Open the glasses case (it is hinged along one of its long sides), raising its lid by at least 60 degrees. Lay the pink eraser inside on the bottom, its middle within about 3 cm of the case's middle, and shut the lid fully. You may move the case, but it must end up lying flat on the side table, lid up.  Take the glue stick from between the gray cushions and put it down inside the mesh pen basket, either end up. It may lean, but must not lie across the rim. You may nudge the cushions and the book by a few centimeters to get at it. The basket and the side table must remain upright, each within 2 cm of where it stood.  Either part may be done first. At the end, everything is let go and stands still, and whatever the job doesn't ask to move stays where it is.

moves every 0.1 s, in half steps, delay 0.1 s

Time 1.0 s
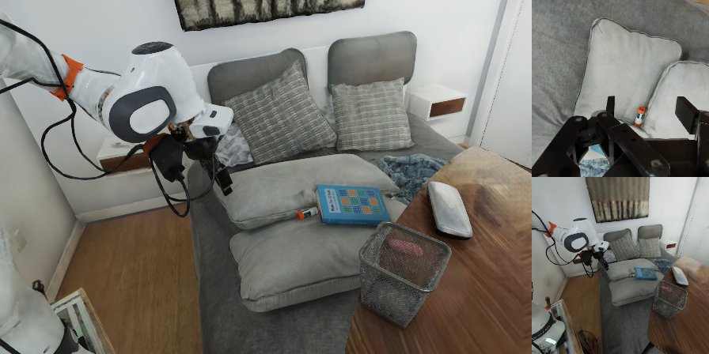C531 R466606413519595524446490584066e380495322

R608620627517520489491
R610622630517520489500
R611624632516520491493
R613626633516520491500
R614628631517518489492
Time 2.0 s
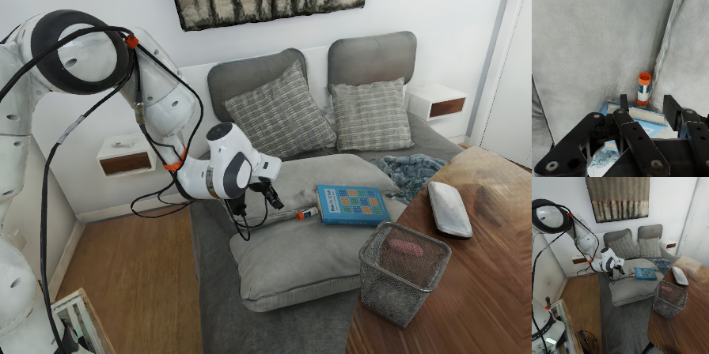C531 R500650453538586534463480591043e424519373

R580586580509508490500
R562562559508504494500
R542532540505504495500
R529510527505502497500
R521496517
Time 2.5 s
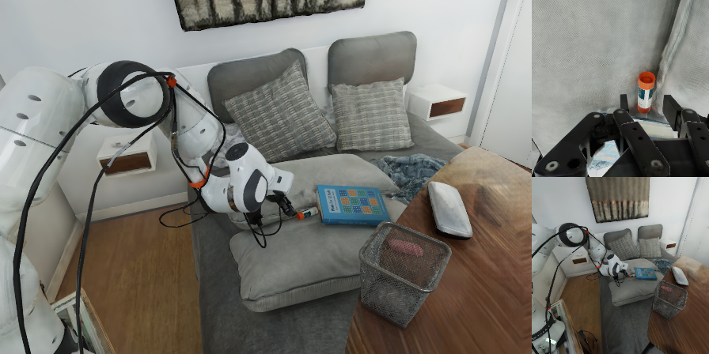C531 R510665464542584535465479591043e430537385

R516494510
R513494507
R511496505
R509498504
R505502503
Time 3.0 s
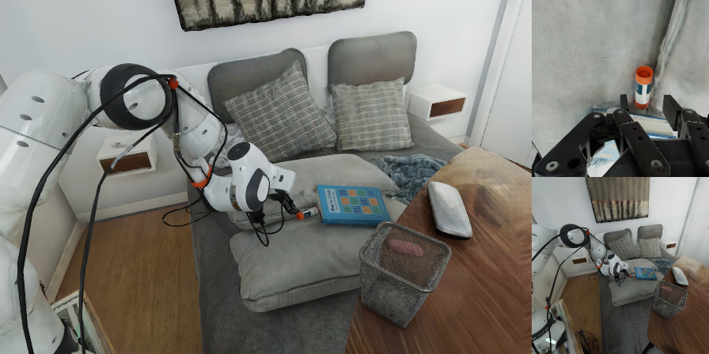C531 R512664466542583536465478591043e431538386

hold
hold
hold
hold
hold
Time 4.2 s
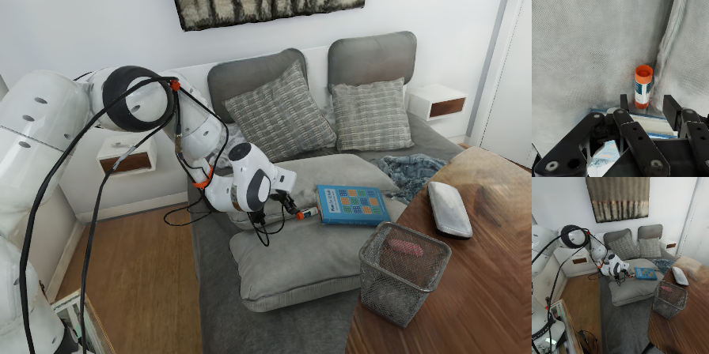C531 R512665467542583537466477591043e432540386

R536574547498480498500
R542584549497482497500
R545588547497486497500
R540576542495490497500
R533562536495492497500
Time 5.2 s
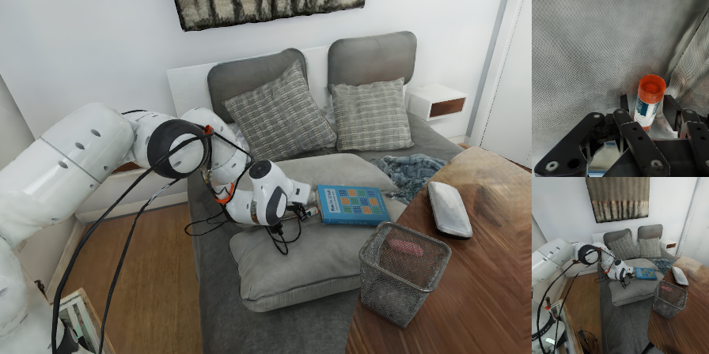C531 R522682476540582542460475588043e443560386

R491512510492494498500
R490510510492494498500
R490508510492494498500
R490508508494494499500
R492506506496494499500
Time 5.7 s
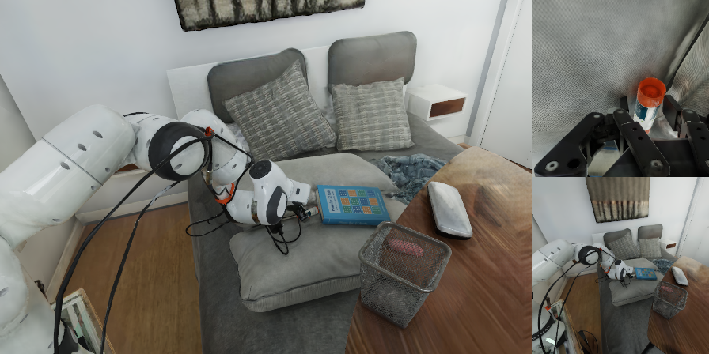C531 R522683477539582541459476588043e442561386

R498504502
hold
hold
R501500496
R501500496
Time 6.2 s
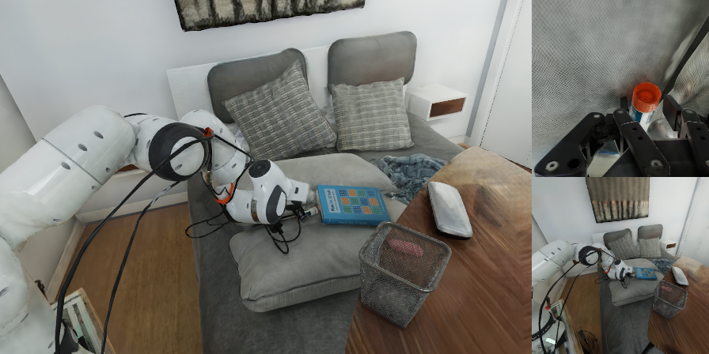C531 R521683478539583540456478587043e442562387

R501500496
R501498496
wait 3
R500498498500502500460
R500498498500502500460
R500498498500502500460
R498498500500500500469
R498500500500500500473
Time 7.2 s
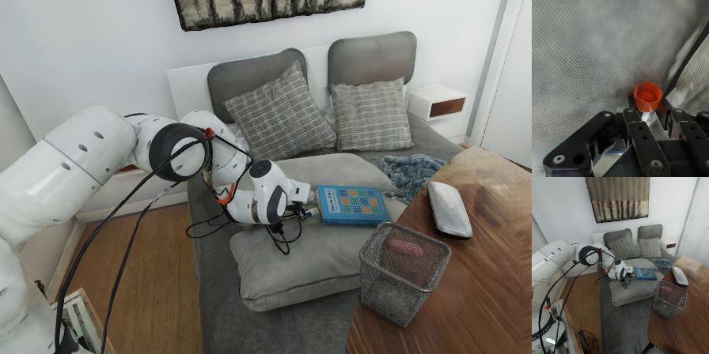C531 R521683477539583540457478587027e442562386

R498500502500500500474
R498500502500500500474
R498500502
R498500502
R498500502
R498500502
R492486498
R489472495
R482464490
R473458485
R474460488
R480468489
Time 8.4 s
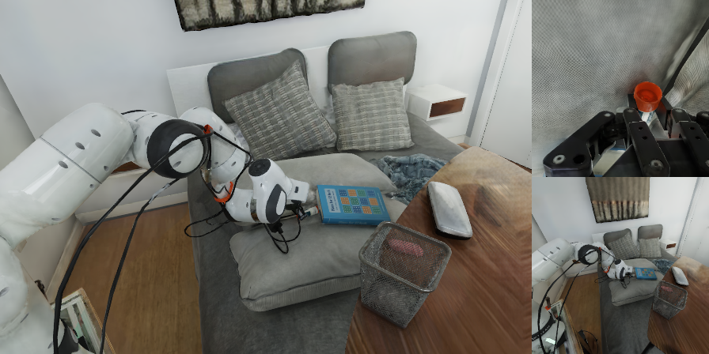C531 R520682477539583540457478587027e442560386

R488474489
R497482485
R504486482
R506486485
R505488487
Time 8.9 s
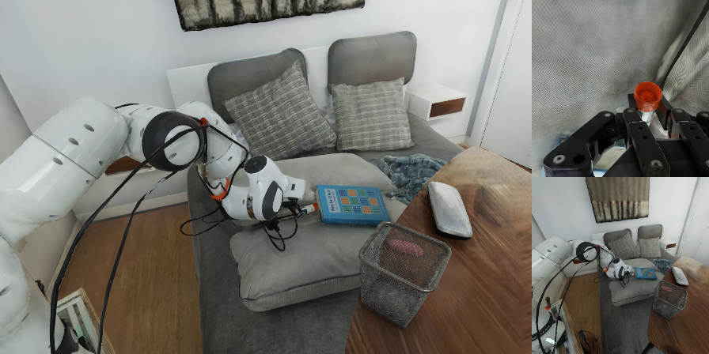C531 R518679477538583541456478587027e441556386

R502490492
R498494498
R498496502
R497500503
hold
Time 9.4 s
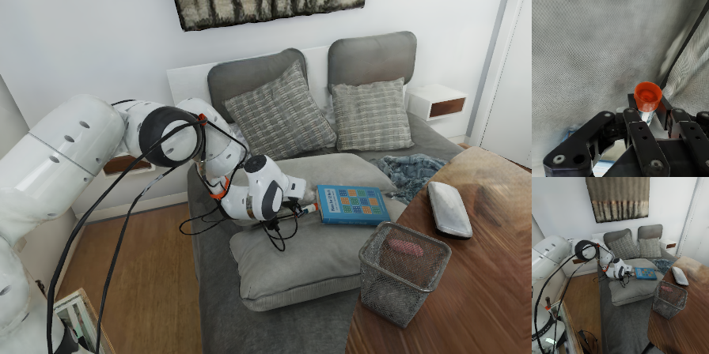C531 R518678475539583540457478587027e440555386

hold
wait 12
R485500493
R471496483
R447476463
R425454444
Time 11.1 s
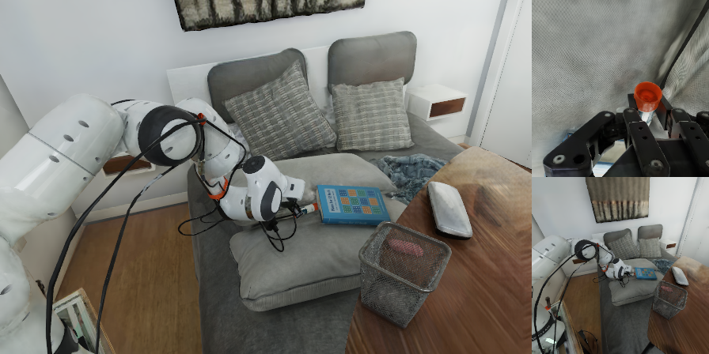C531 R517678475539582541456477587027e439553386

R427416426495500503490
R436386413493498505490
R460358388484488507490
R477342366475478509490
R490340346467468511490
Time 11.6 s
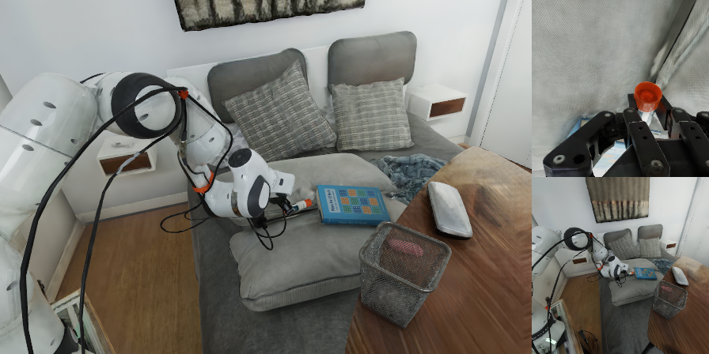C531 R509666466538583540455478587027e435538381

R501338336460462511490
R505340335458456511490
R502350340458454511490
R500360348458452511490
R499368354458452511490
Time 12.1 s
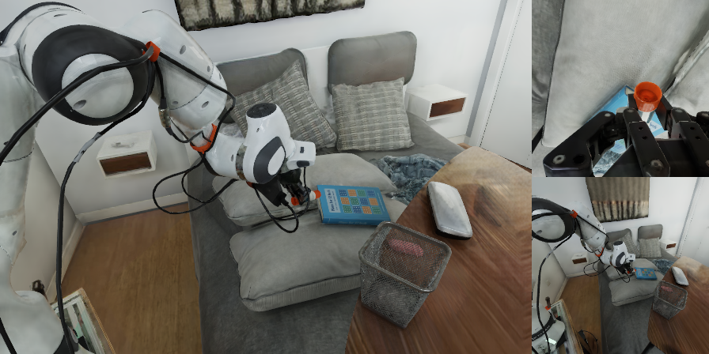C531 R515638440524593528439492579027e437515351

R502370359458452513490
R507368360458452513490
R517364364460452513490
R524362368460452513490
R528362369462452514490
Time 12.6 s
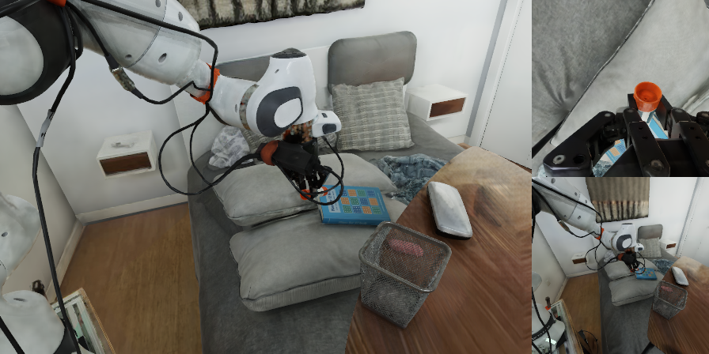C531 R519615413512599507420505560027e427504339

R529364371462454514490
R534366370463454516490
R539366365462454514490
R544368362462454514490
R544368360462456514490
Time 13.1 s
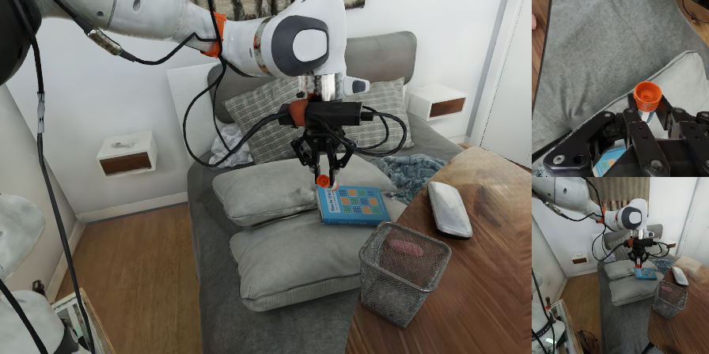C531 R525591389504599486406508534027e423502336

R545370358462456514490
R545372358462458514490
R546378355464458514490
R546382353466460515490
R543402358470466514490
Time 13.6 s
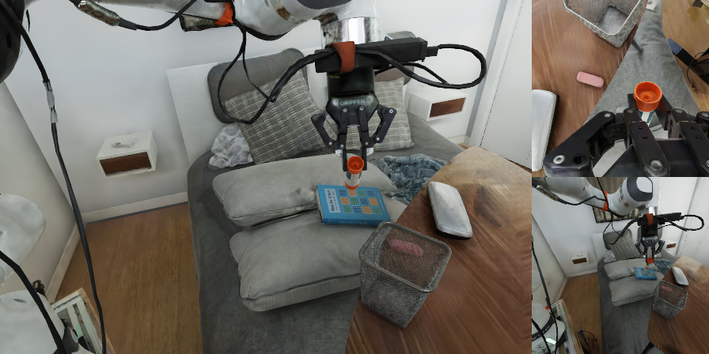C531 R533568363503593463400506507027e424502335

R538420363476472513490
R527450393484482509490
R517470418490488508490
R507482450493492505490
R502484474495494503490
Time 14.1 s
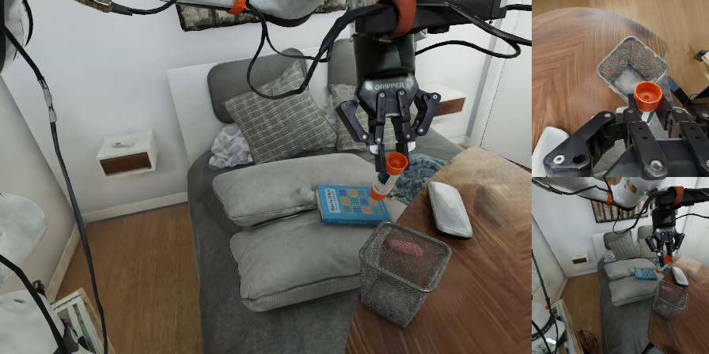C531 R538558342504589454400501494027e424502332

R501484486496496501490
R500486490496496501490
R500484490496496501490
R500484490496496501490
R500486492
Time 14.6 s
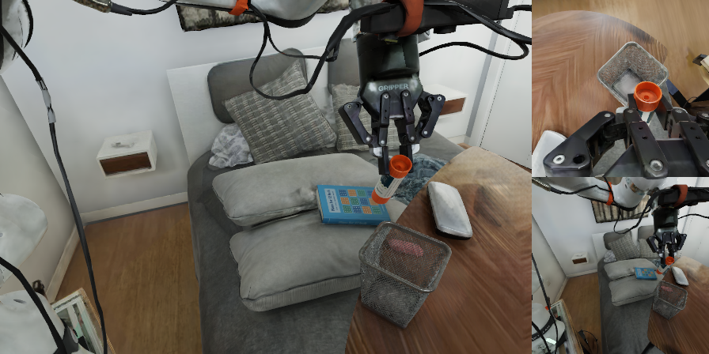C531 R539557340504588453400500492027e424502332

R497490495
R497494497
hold
hold
hold
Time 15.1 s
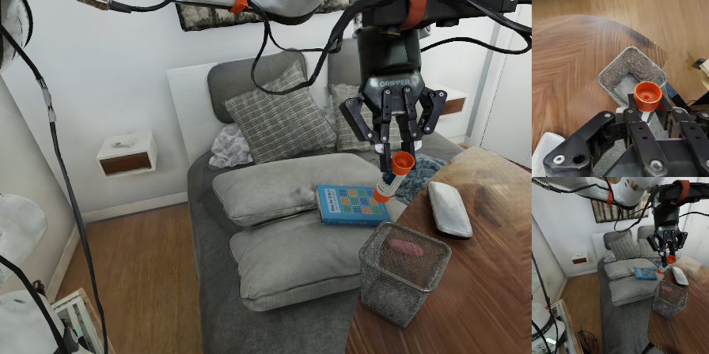C531 R539556339504588452400500491027e424502332

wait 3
R502502482
R506504464500498500490
R509516432502494500490
R516530405502492498490
R515562407503492497490
R508590422503494497490
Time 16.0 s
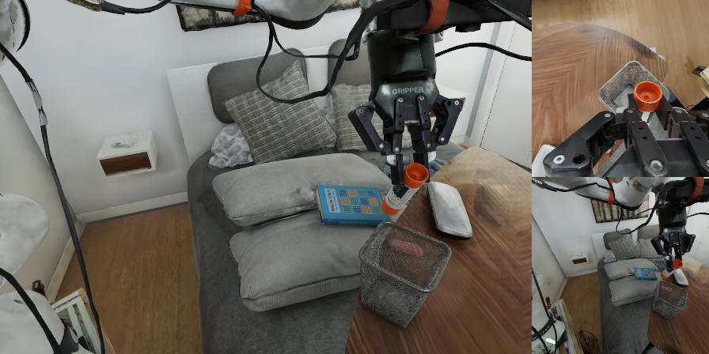C531 R541557330504588452401499489027e424501330

R500616455502494498490
R494628482
R490618498
R491604502
R495580503501502494490
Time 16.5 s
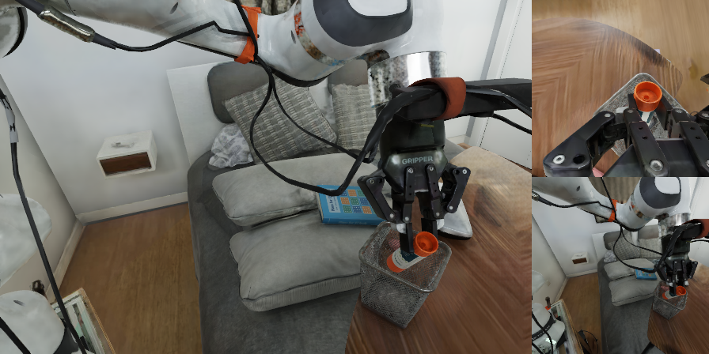C531 R541576322504588453401497486027e423501328

R500564502502502492490
R504546501502502492490
R506536501502502492490
R506524501501504494490
R506518501501504494490
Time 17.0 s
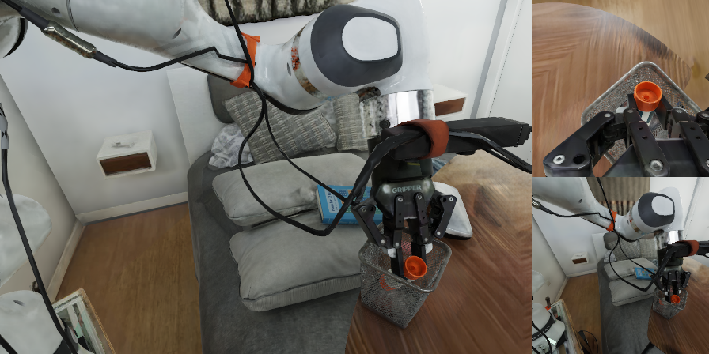C531 R540585322504588453401497485027e423501327

R506514501501504494514
R508514502501502494510
R508514502501502494510
R508514502501502494500
R504512501
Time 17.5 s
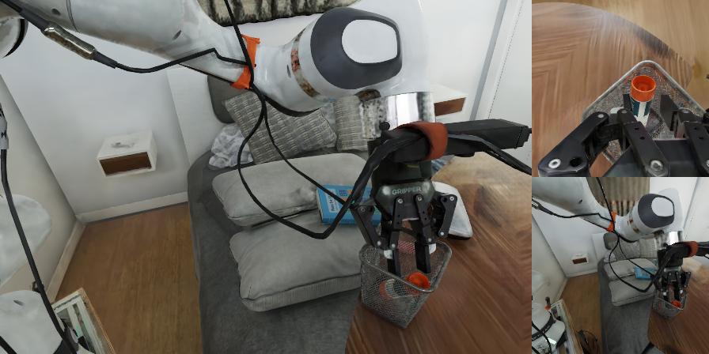C531 R541585322505588453401498486037e423501327

R502510502
R502504502
hold
hold
hold
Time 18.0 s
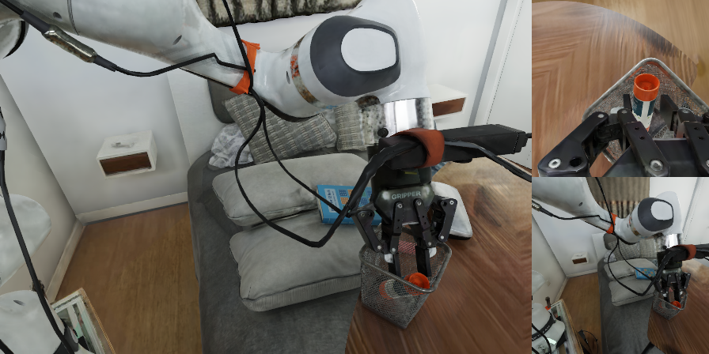C531 R541587322506588453401500486036e423501327

hold
R499482504
R498466510
R501438521502502500506
R501416531506504501506
R516414555522512501525
R534424576538516503520
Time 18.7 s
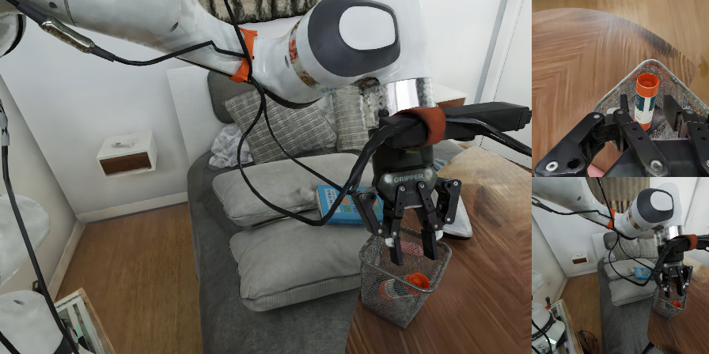C531 R542580325508588454401502487044e423501328

R559452593556522505530
R581482603569526505521
R601516607574528507520
R610538603576530507511
R615550600578530508509
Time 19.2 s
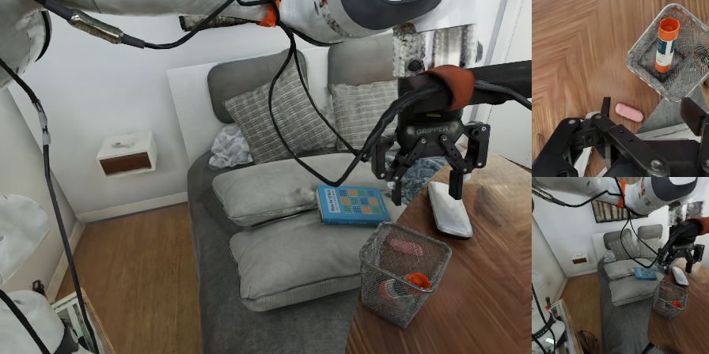C531 R552572342506599486400507504079e431505327

R616554601579530504500
R618552601580532502500
R616548603580532500500
R606538594574528500500
R595530585568526499500
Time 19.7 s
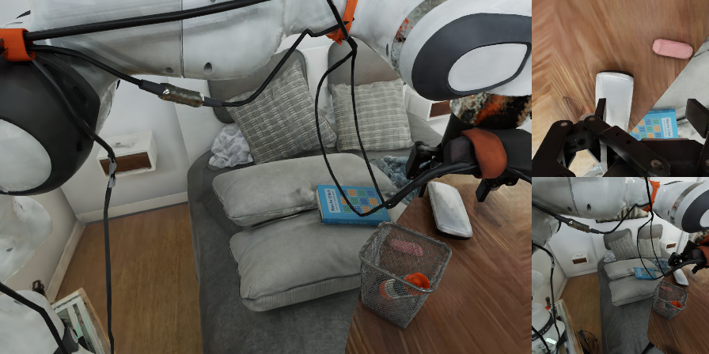C531 R571584359507595530403499525085e447518323

R574516564553518500500
R557504548541514499500
R536490531529508500500
R522482519519504498500
R513478513515502499500
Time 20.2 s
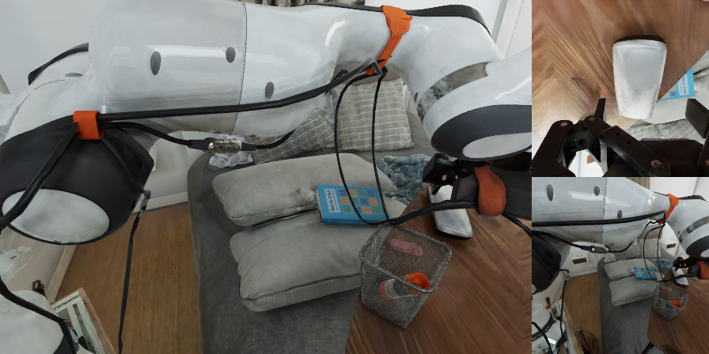C531 R582590369512585551407492535085e455527320

R508480508513500499500
R506482508510500500500
R507486506510500500500
R505488503508500500500
R503494503
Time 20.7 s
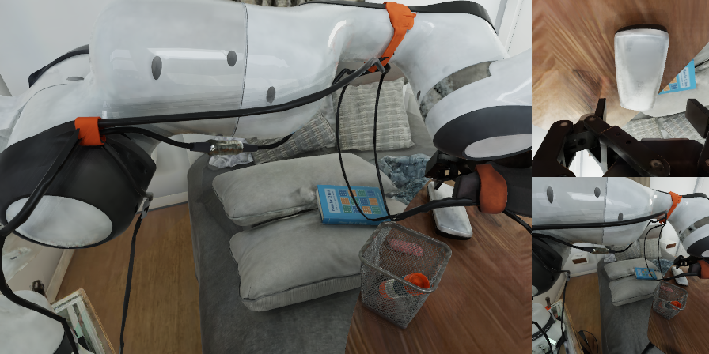C531 R583588370513583554407492535085e455528319

hold
hold
R496500501
R494500501
R494500499
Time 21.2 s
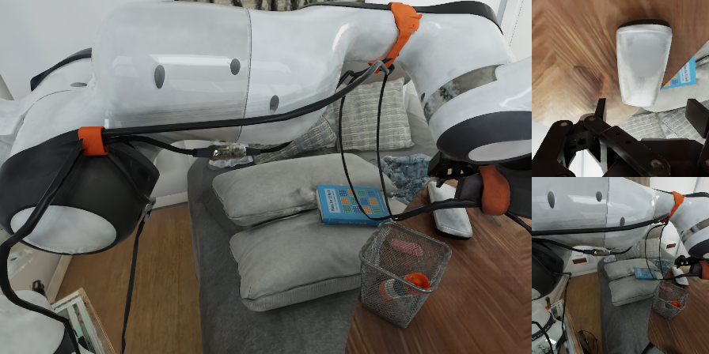C531 R584588370513582556407491536085e456529319

R496500499
R496500499
hold
hold
R499512504501498506500
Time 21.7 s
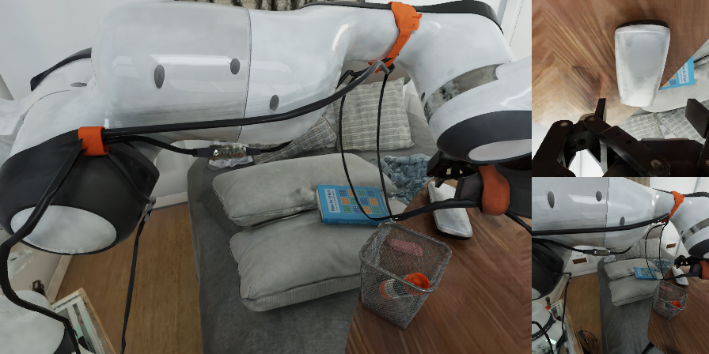C531 R583588370513582556407491535085e456529319

R502522509501498513500
R508546518502498519500
R517570526503502521500
R522576530502504517500
R523572526499506512500
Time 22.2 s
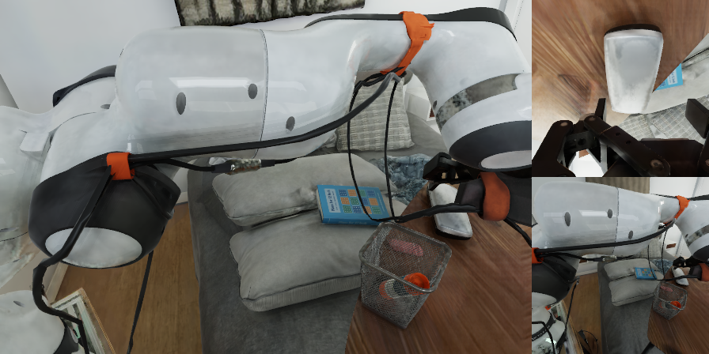C531 R581592373504581558407482531085e460535320

R520556519496506507500
R516538512495506505500
R513522505493506503500
R510516500494506501500
R509512498494506501500
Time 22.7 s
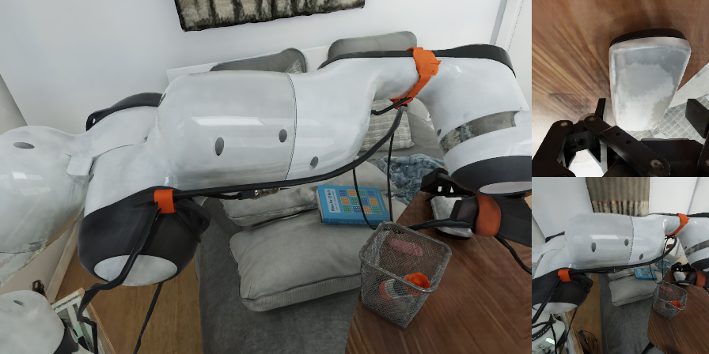C531 R583601377501580560407478531085e464543322

R509510496494506501500
R509510496494506501500
R509510496494506501500
R509510496494506501460
R509510496494506501460
R509510496494504501460
R508508500494504501460
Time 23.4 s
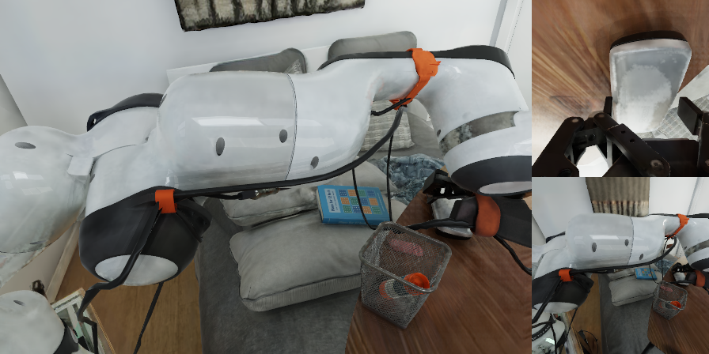C531 R583602376501581559408477532067e464543322

R506504501496502499460
R504506501498502500460
R502506498500500500460
R502506498
R502506498
R502506498
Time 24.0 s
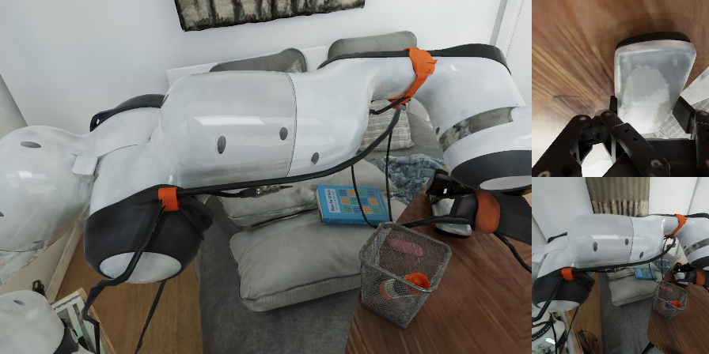C531 R584602377501582558408478533062e464544323

R500506498
R500502498497500493490
R498496498495502485490
R497488497489506469490
R482478496482510455490
